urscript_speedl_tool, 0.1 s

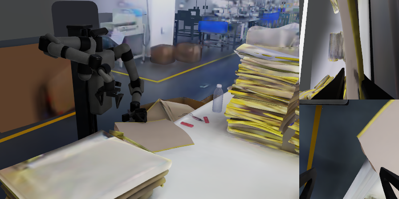R -211 539 1393, -4 100 3, 95 5 -32, 89. L -33 668 1456, 25 -2 -97, 0 100 -2, 17. Camera 713, 0 34 94, 100 0 0

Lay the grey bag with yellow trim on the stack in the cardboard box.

speedl(in_tool([0.000, 0.000, 0.000, 0.00, 0.00, 0.00]), a=5) # right
rq_move(2) # right
speedl(in_tool([-0.128, -0.048, -0.190, 0.10, 0.02, 0.04]), a=5) # left
rq_move(255) # left
